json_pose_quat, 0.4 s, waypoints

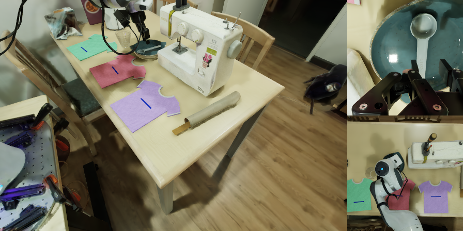R 685 439 79, 21 0 -98, 1 100 1, 35. Camera 351 -428 552, 32 53 -78, 86 -50 1
{"arm": {"position": [0.685, 0.439, 0.079], "rotation": [0.107, 0.005, 0.994, 0.002], "gripper": 0.035}}

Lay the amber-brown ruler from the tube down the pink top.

{"arm": {"position": [0.578, 0.317, 0.102], "rotation": [0.072, -0.006, 0.997, -0.002]}}
